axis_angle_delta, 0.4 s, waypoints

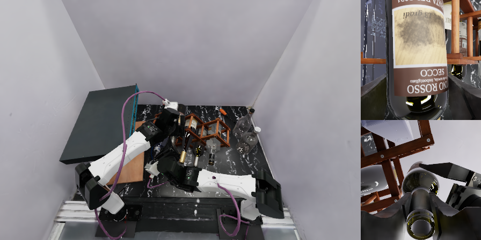R 266 68 255, 88 36 -30, 9 50 86, 27. L 355 44 261, 76 -25 -60, -17 -97 19, 72. Camera -83 27 875, 63 -1 -78, 2 -100 3

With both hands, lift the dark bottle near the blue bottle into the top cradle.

right position: 0.6 1.0 -0.2; rotation: 0.07 0.30 0.95 4.8; gripper: 1.3
left position: 0.6 0.3 0.5; rotation: 0.77 -0.17 -0.61 3.1; gripper: 5.7
